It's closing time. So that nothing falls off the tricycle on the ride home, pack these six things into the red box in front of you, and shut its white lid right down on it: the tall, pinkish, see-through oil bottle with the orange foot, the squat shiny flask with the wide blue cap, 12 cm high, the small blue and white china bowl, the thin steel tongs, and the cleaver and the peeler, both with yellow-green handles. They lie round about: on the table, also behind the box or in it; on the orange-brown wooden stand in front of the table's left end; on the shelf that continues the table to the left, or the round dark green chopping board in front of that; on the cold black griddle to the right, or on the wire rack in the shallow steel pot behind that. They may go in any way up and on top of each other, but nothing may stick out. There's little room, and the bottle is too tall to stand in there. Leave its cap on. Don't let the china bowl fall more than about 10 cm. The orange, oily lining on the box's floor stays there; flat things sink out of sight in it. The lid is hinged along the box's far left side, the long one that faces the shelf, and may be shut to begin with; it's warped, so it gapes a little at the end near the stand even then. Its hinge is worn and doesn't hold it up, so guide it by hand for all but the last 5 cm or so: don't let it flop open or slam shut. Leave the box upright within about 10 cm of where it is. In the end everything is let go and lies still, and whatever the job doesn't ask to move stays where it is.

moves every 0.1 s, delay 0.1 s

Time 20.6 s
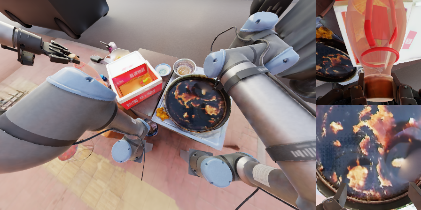C566 R577622335500600500519500598087 L390574357552582526455501589039

L560483548496496508490
L560495549496497508490
L560503550497498507490
L555514546497498506490
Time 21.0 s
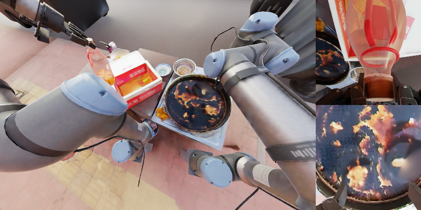C566 R577622335500600500519500598087 L412569374542588523451501587039

L550517542498498505490
L537517531499499503490
L528513523499499502490
L513507511
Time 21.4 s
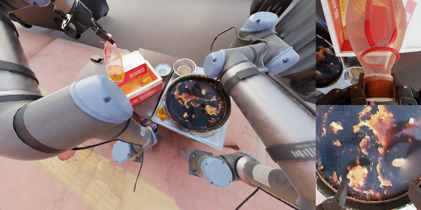C566 R577622335500600500519500598087 L428574388537590522449500586039

L505503505
hold
hold
L499512501
L499525501
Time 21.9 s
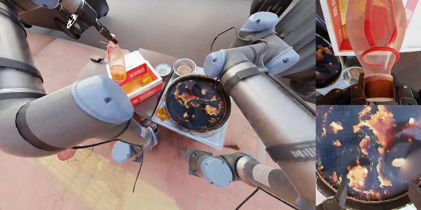C566 R577622335500600500519500598087 L431576390536591521449500586039

L500546500
L500555500
L501563499
L500563500
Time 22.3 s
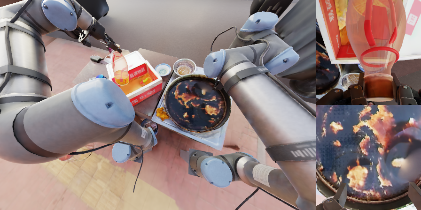C566 R577622335500600500519500598087 L431593390536591521449500586039

L504557502499500502490
L507550504498500504490
L517539512494500511490
L525532517491500516490
